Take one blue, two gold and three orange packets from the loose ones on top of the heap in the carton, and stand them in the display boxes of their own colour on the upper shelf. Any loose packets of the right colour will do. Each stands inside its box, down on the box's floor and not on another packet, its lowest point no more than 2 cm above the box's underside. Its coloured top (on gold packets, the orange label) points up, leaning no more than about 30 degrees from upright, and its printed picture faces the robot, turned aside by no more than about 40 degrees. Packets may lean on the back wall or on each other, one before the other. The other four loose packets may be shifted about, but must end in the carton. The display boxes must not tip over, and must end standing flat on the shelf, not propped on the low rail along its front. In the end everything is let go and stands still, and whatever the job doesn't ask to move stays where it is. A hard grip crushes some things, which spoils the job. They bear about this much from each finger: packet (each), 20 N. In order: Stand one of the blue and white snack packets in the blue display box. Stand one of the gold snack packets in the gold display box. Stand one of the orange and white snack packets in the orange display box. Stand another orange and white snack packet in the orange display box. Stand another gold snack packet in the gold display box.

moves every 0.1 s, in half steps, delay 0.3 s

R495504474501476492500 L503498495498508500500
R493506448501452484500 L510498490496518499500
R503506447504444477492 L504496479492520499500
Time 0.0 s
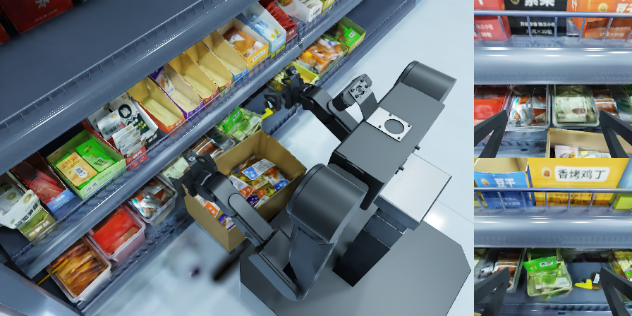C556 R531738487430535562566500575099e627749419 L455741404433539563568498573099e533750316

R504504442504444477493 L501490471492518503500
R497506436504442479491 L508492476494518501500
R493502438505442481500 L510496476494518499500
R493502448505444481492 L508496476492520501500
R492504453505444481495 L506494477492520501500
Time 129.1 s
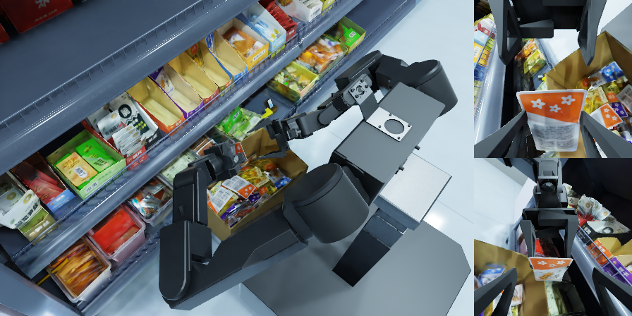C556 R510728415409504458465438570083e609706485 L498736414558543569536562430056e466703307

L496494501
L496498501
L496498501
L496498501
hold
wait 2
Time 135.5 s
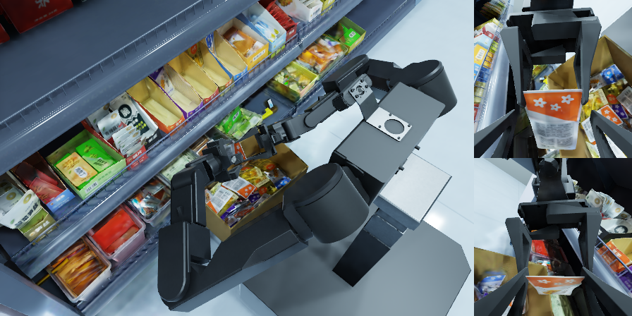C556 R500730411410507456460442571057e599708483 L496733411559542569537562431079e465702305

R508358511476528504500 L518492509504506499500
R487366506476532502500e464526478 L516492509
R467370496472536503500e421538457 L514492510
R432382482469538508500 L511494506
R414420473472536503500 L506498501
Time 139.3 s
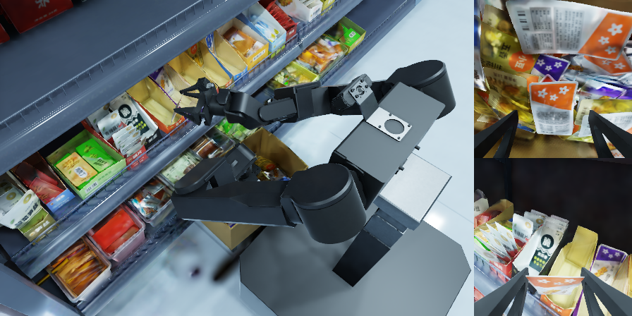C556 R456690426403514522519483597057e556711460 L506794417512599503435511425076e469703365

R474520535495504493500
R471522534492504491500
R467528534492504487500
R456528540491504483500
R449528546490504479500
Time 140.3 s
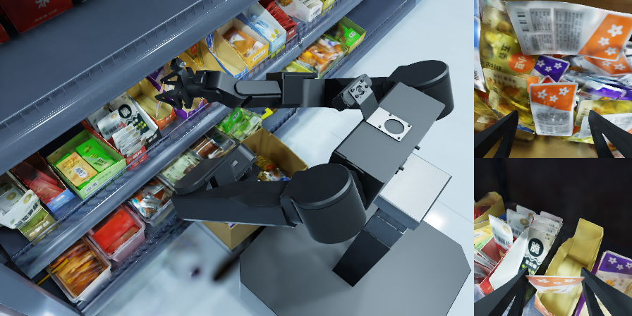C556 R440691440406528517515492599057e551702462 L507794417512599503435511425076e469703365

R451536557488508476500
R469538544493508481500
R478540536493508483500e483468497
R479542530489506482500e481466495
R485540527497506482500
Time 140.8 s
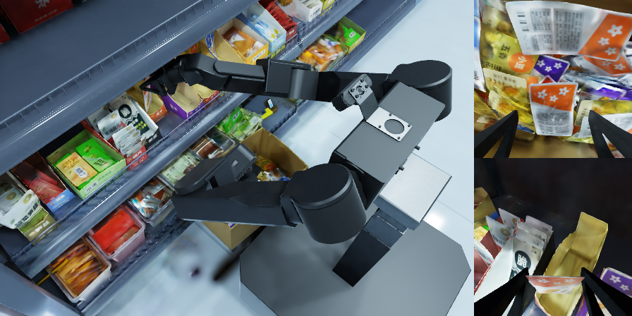C556 R429690448410541514515499599057e544692461 L507794417512599503435511425076e469703365

R486544527495506483500
R484526513494502487500
R478510504492502491500
R481492495
R483486497498500498500
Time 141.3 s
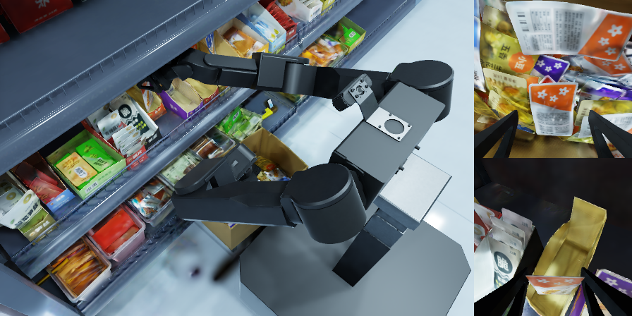C556 R426698455415551514518503598057e542687461 L507794417512599503435511425076e469703365

R484494499495498497500e485468495
R482494503493500495500e482462493
R483492507501502494500
R484496501
R488498490
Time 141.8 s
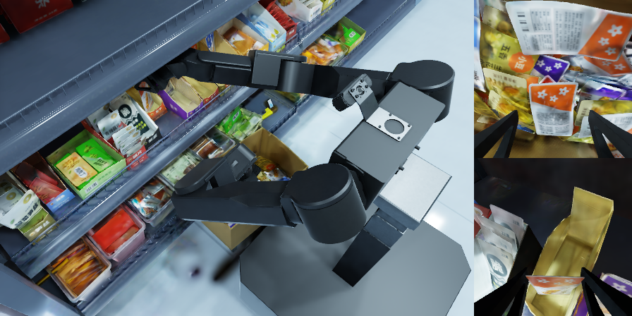C556 R424700456418556511519508598057e539683459 L507794417512599503435511425076e469703365

R492496487
R494492487
R494492487
R494492487
R494492487
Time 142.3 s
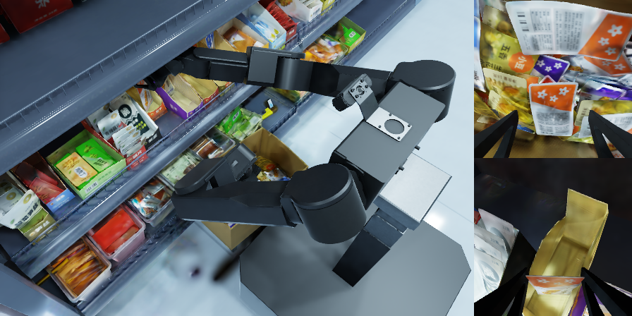C556 R422700458419558513520507598057e538680458 L507794417512599503435511425076e469703365

R494492489
R497494494
hold
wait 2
R513500492
R525500481
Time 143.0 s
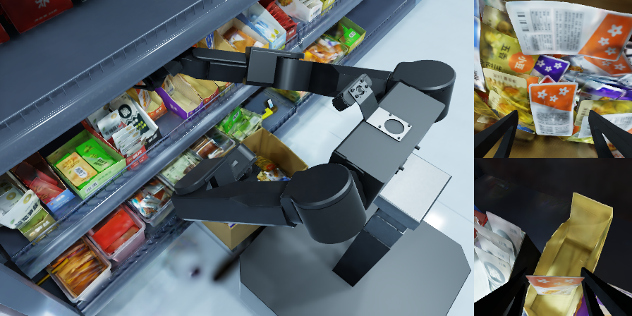C556 R421699457419557512520507598057e537679458 L507794417512599503435511425076e469703365

R533498468
R537506467
R540512473
R540508475
R536506473e522516520
R532506474e519512517
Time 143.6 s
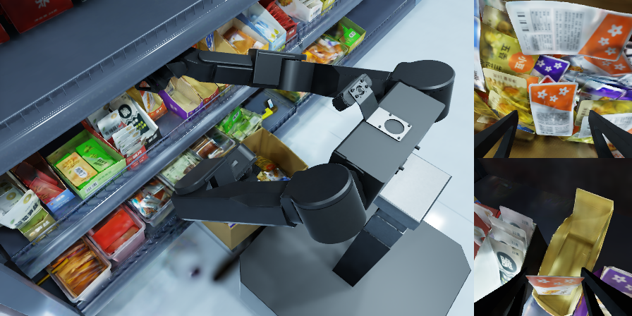C556 R426698452419558513521508597057e540682460 L507794417512599503435511425076e469703365

R529506479
R520504486
R517512491
R519514493
R521514492
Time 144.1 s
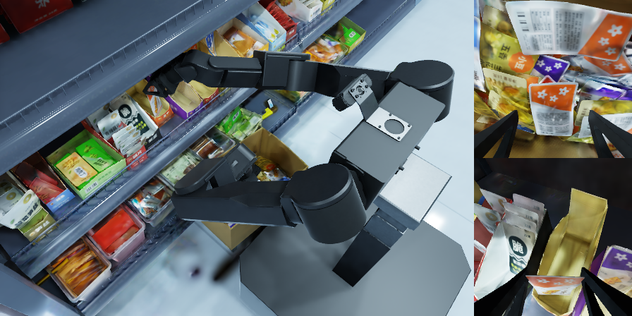C556 R432697448419557512520508598057e543685463 L507794417512599503435511425076e469703365

R523512490
R523512490
R517512493e512502512
R512512498e510500510
R511510502
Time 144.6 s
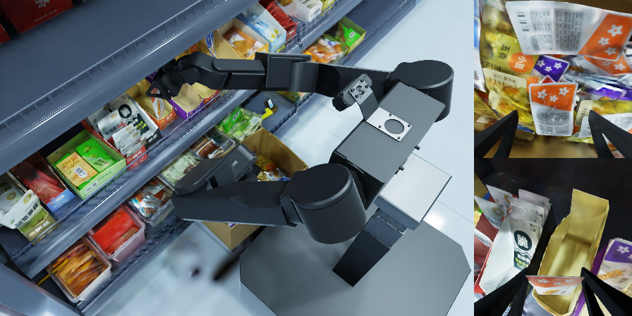C556 R435697445419557512520508598057e544686463 L507794417512599503435511425076e469703365

R509502503
R507502503
R507502503
R505502503
hold
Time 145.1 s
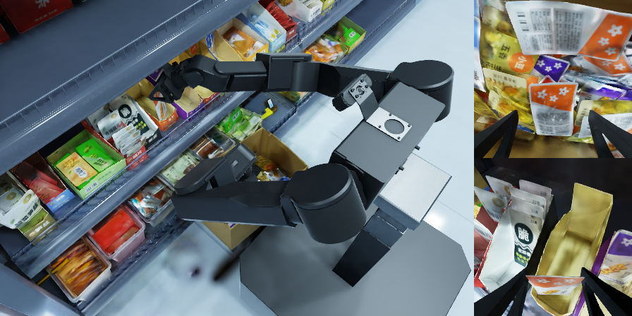C556 R436699444420558512520508598057e545687464 L507794417512599503435511425076e469703365

hold
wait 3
R509500494
R516500487
R512502486
R511508482
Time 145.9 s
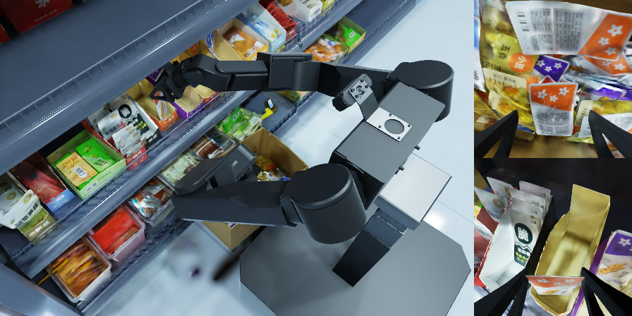C556 R437698445419558512520507598057e546687465 L507794417512599503435511425076e469703365

R514510485
R513508483
R514508485
R512508486
R514508485
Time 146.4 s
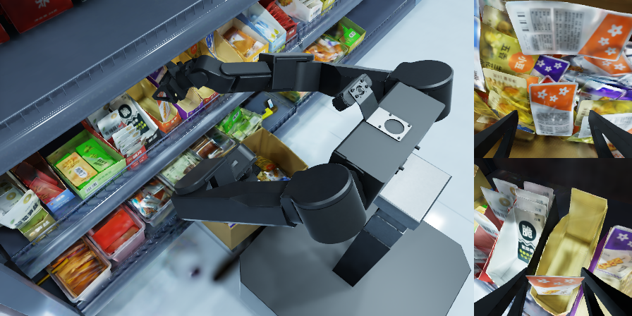C556 R440697443419557512520508598057e547688465 L507794417512599503435511425076e469703365

R510508486e503496504
R506508491e501494504
R503506495
hold
hold
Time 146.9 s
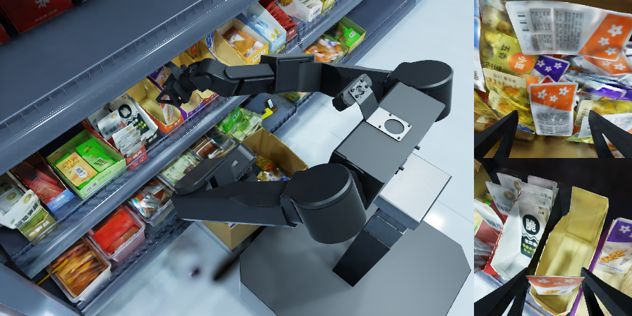C556 R443699440419557513520507598057e547689466 L507794417512599503435511425076e469703365

hold
R498494498500492502500
R494486501505484507500
R494480511508484511500
R494478513508486511500
R492474512508488513500
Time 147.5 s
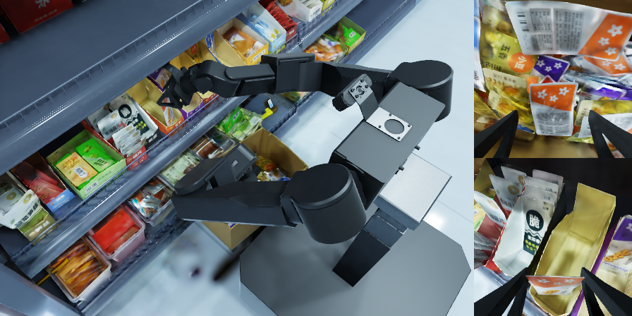C556 R442699439418557509515506599057e548689467 L507794417512599503435511425076e469703365

R490470512509490515500
R487472519511492514500
R484476523511494514500
R475484531508498511500
R470494538507502505500
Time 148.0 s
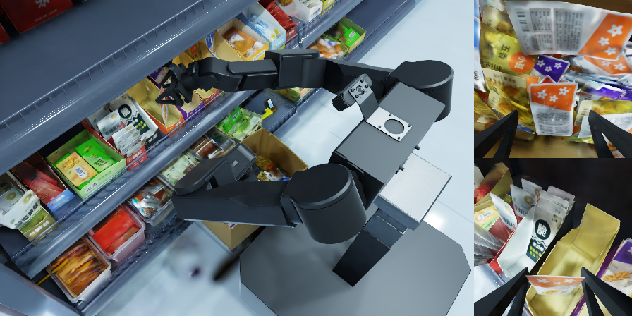C556 R441696439412547501501499600057e551688470 L507794417512599503435511425076e469703365

R469500544504506499500
R471498534
R474496523
R479494508
R481492505498500498500
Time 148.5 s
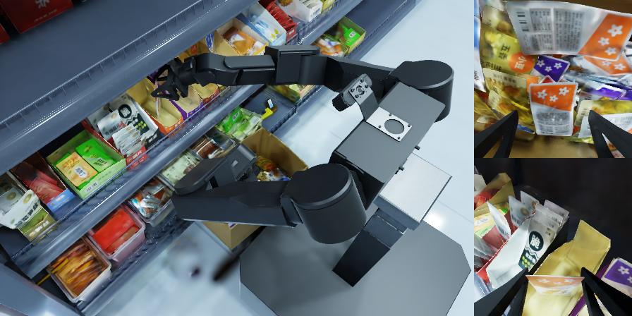C556 R437694444409541500498494600057e552686471 L507794417512599503435511425076e469703365

R481492505
R478492514
R480492512
R481494509496502499500
R485492505
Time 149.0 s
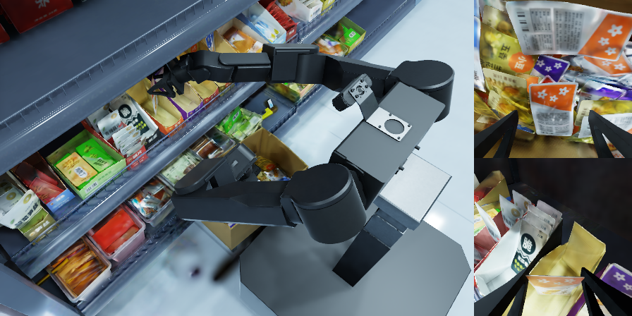C556 R434694447409542501498494600057e550684470 L507794417512599503435511425076e469703365

R488490502
R489490498
R491490497
R491490497
R493490497
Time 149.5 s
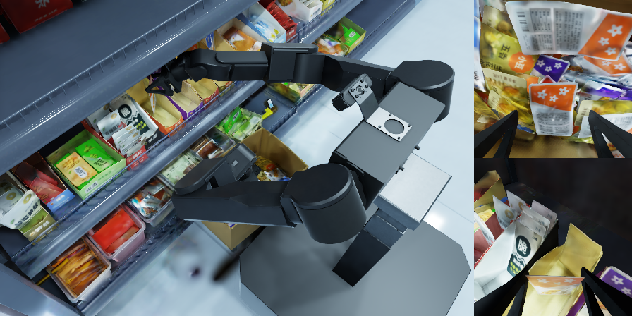C556 R432695449410543501498495600057e549683470 L507794417512599503435511425076e469703365

R496496501
hold
hold
hold
hold
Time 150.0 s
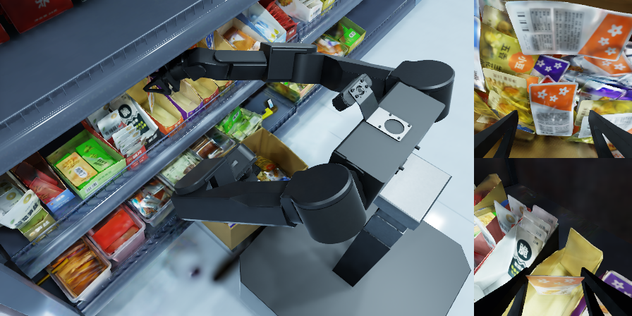C556 R431693448410543501499495600057e548683469 L507794417512599503435511425076e469703365

R492504503497504496500
R484508511495508493500
R478508514495510493500
R479508520495510493500
R481512522492510491500
R482514524492512489500
R483512521494514489500
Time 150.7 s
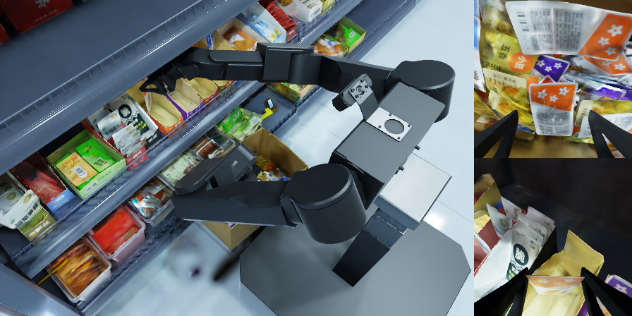C556 R428694449411545503502499600057e545681467 L507794417512599503435511425076e469703365

R485510517494514491500
R490506512497508494500
R492508512497508494500
R493508516497510492500
R492508510497510494500
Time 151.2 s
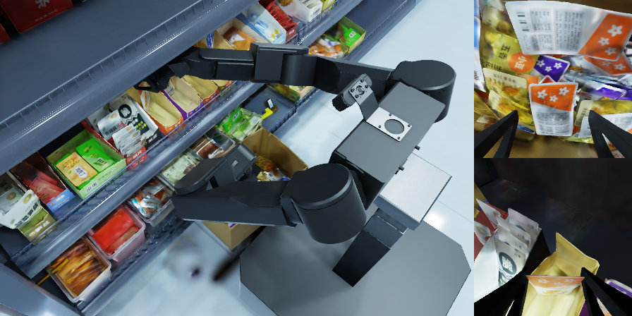C556 R424697453415552508512504599057e540678462 L507794417512599503435511425076e469703365

R491506508497510494500
R492508510495510493500e485476486
R492506512497510492500e486474488
R499502514505506495500
R501506506
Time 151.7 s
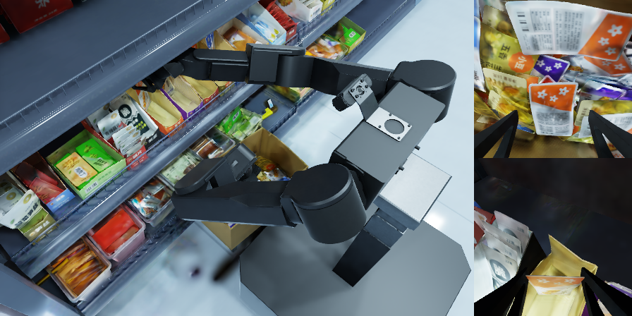C556 R422699455418557511519508598057e537676459 L507794417512599503435511425076e469703365

R503508504
R503508504
R503508504
R503508504
R500506502
R500504502
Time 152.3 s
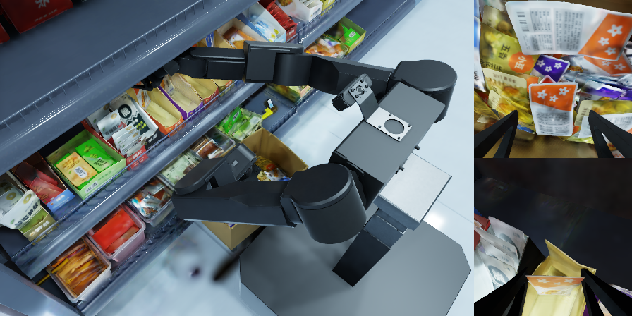C556 R421698456420559513522509597057e536673457 L507794417512599503435511425076e469703365

R500504502
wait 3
R500500500500500500514
R500500500500500500510
R500500500500500500507
hold
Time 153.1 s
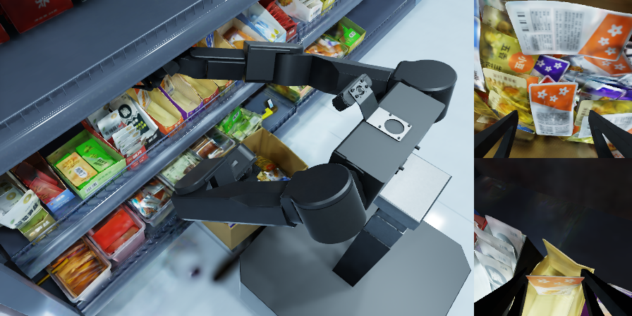C556 R421698456420559514523508597058e536673457 L507794417512599503435511425076e469703365

hold
hold
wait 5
R515490493503498508500
R530478487507498517500
R552474462508492523500
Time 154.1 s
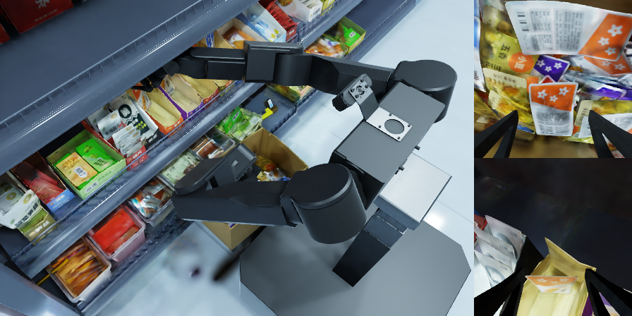C556 R421698456420559514523508597066e537674458 L507794417512599503435511425076e469703365

R566480446507490525500
R584486422507486527500
R596486410509484527500
R605488406509482527500
R608488412507482527500
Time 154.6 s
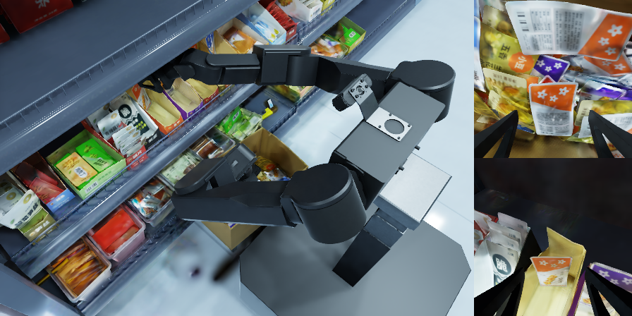C556 R430694454413546520524504597066e544682465 L507794417512599503435511425076e469703365

R615494427507478519500
R621500440510476512500
R626502467513474504500e598528550
R630510479513470496500e609516556
R631512495513470492500
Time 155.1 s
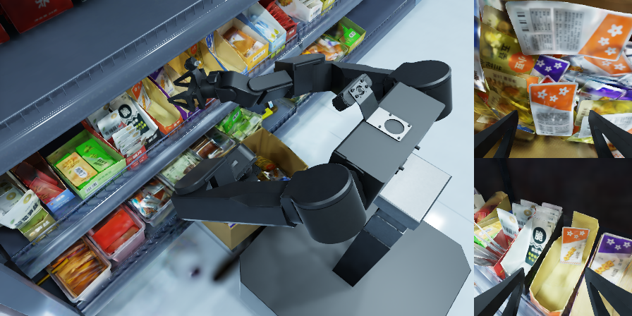C556 R454693437404526513513499599066e560695473 L507794417512599503435511425076e469703365

R631506505516470489500
R631510505516468487500
R629510506516468487500
R624522513516468487500e638462532
R619532516516466487500e636460523
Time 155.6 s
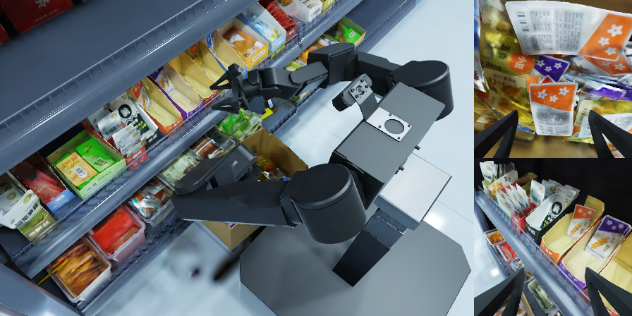C556 R483697435406532493487484598066e586695486 L507794417512599503435511425076e469703365

R607544530514468487509
R600564535513468483509
R589578543513470481511
R578588553513472481506
R572590562515474483509
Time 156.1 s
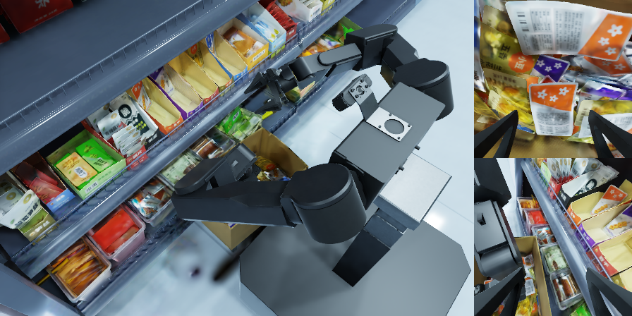C556 R511705437416545469454473584071e616684493 L507794417512599503435511425076e469703365

R572590562515474481506
R542554543508488488500
R512516530e513502496
R499494508
R501494506
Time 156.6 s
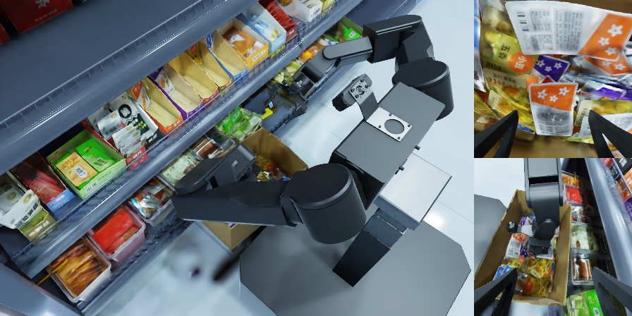C556 R530726445436560452427473563082e630677493 L507794417512599503435511425076e469703365

R504502501
R504502501
R502500502
R503498504
R503498504
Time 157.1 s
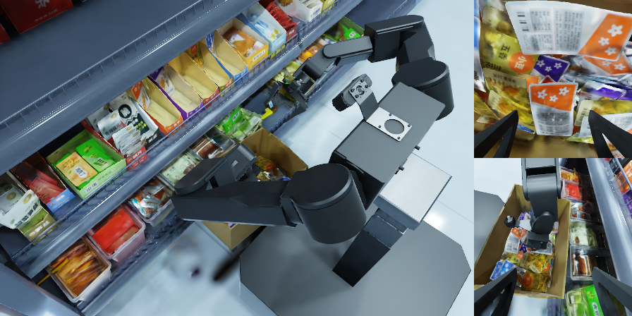C556 R530726447436560453428472563082e631677493 L507794417512599503435511425076e469703365

hold
hold
hold
hold
L500506500
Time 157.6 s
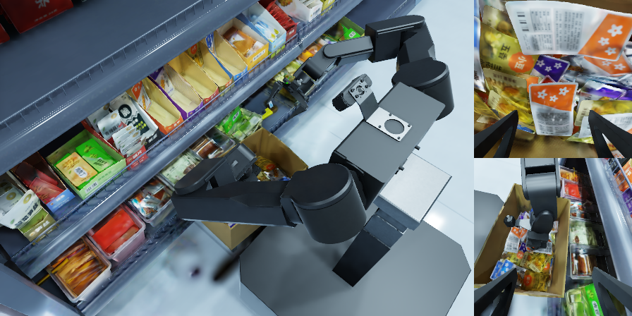C556 R531726447435560453428472564082e632677493 L507794417512599503435511425076e469704365

L500512502
L500514502
L499514504
L503514508500500498500
L503512506
L500516502
L500518502
L502516502
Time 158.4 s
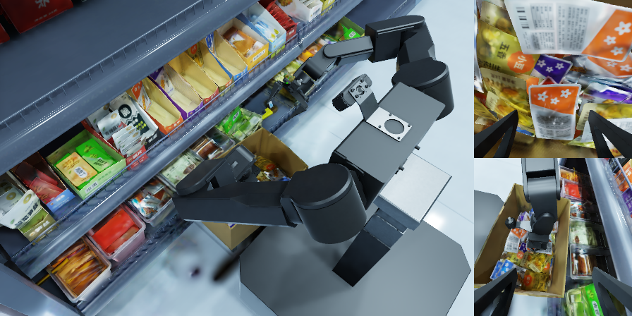C556 R531726447435560453428472564082e632677493 L507796418514599504436512424076e470705365

L504512501
L503512504
L503514504
L502514502
L504514501
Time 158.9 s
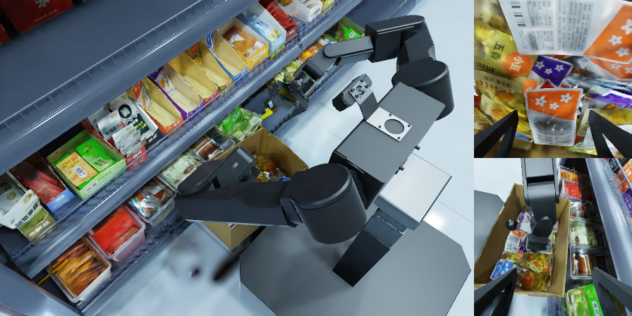C556 R531726447435560453428472564082e632677493 L507799418514599504436512424076e471706366

L504514501
L500500500
hold
L500498500
L500496500
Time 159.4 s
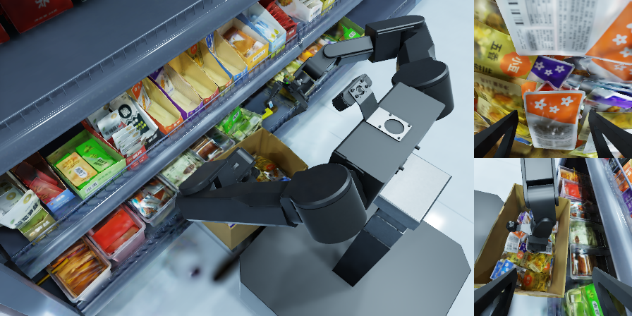C556 R531726447435560453428472564082e632677493 L507800418514599503436512424076e471707366

L500494500
L500492500
L502492502
L503494504
L505494505
L503494504
L507494507
L510494508
L506494509
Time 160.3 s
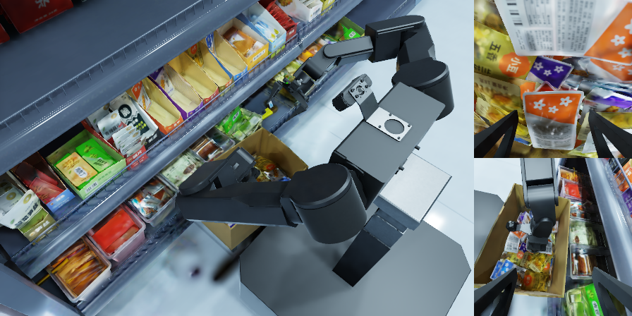C556 R531726447435560453428472564082e632677493 L507800418514599503436511424076e472707366

L511496514
L513498516
L511504514
L504508509
L497512507
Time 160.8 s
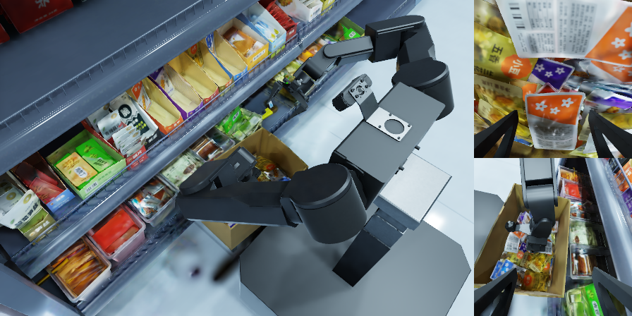C556 R531726447435560453428472564082e632677493 L508800418514599503435511424076e472707367

L495514505
L500500500500500500500
L500500500
hold
hold
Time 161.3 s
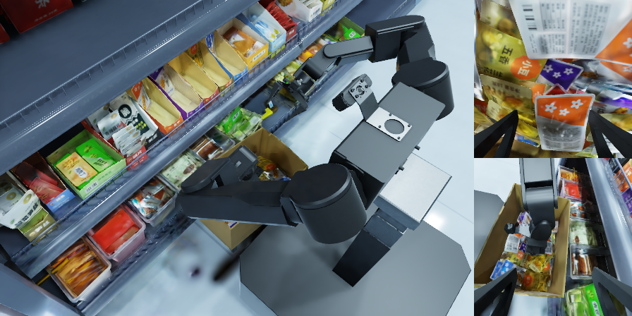C556 R531726447435560453428472564082e632677493 L509800420514599503435512425076e473707368

L503502504498500502500
L505504505495500505500
L510504508495500505500
L510506512495500505500
L509506515495500505500
L511508514495500505500
L511504514
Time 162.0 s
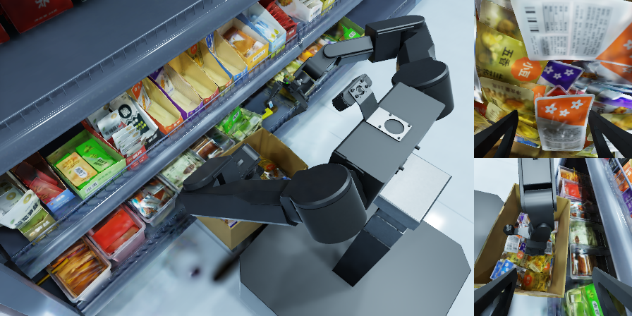C556 R531726447435560453428472564082e632677493 L510800420512599501435508425076e474707370

L510502512
L510502512
L510502512
L510502512
L510502512
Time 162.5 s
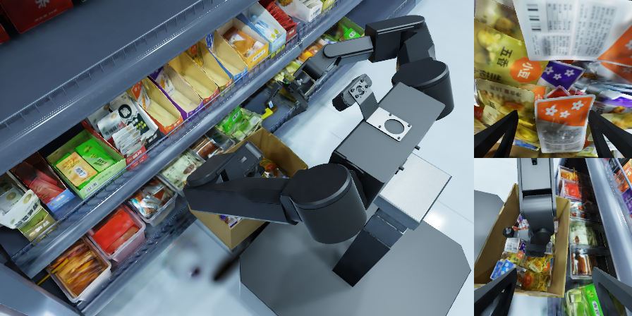C556 R531726447435560453428472564082e632677493 L510800420508600497435503424076e476708373

L510502512
L510502512
L505502507500502500500
L501502504
L496500501498502502500
L491500497
L493502497
L493504497
L493504497
L493504495
L493504495
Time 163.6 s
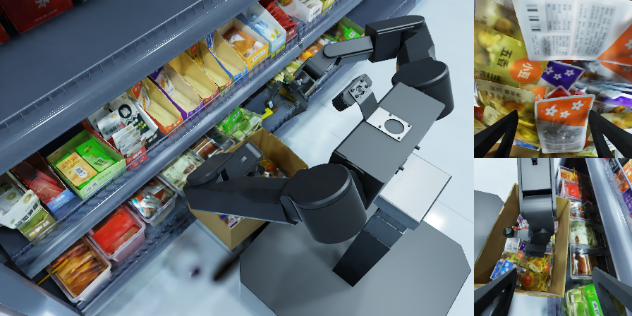C556 R531726447435560453428472564082e632677493 L510800420508600497434503425076e476707373

L495504497
L497502496
L495502497
L495500497
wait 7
L498496498
L496492499502500498500
L496492499
L489492496
L491492497
L494492501
L501492504
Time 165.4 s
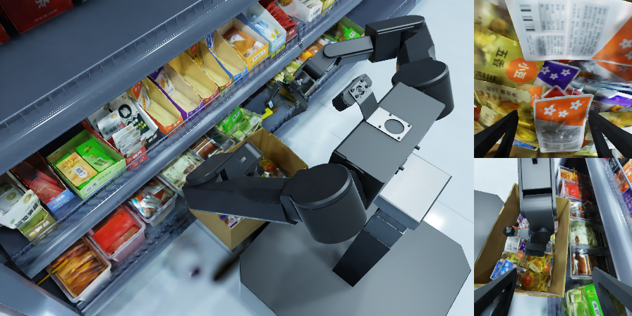C556 R531726447435560453428472564082e632677493 L509800419508600496434502425076e475707373

L501494506
L501494506
L499494506
L499494504
L498496502
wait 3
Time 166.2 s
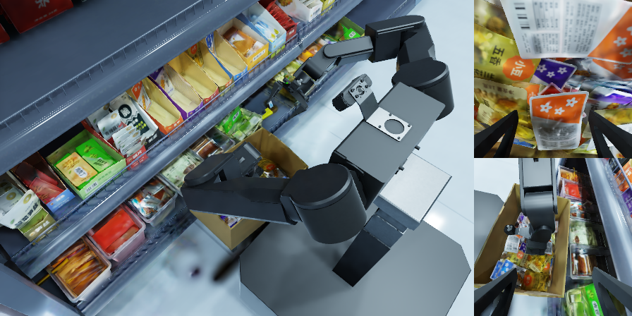C556 R531726447435560453428472564082e632677493 L508800419508600496434503425076e474706372

hold
L502502500
L502506500
L502510500
L502512498
L502514498
L502514500
L500518500
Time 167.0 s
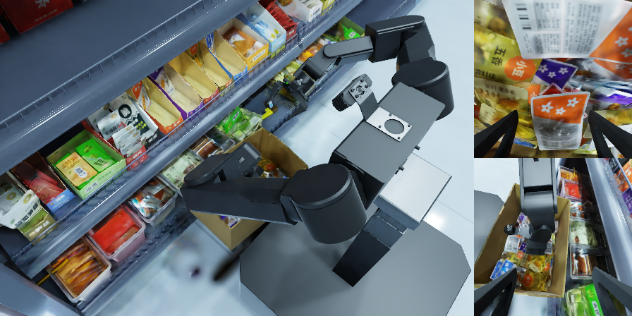C556 R531726447435560453428472564082e632677493 L509800419509600497434504425076e474706372

L502520498
L501518494
L505516495
L505514495
L503512495
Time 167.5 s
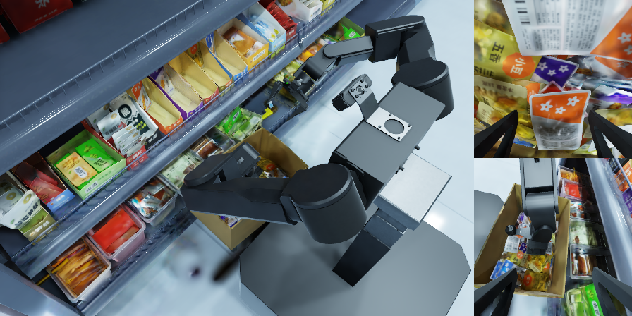C556 R531726447435560453428472564082e632677493 L508800420509600498434504425076e474706372

L505512495
L506510497
L504506501
L502502502
L500500500
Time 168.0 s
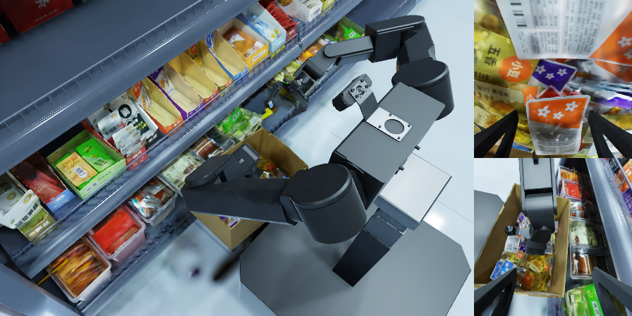C556 R531726447435560453428472564082e632677493 L508802419509600497435504424076e475707372

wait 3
L500500500500500500495
L500500500500500500495
L500500500500500500495
L502500502500500500495
L502500502500500500495
L504500501502500498495
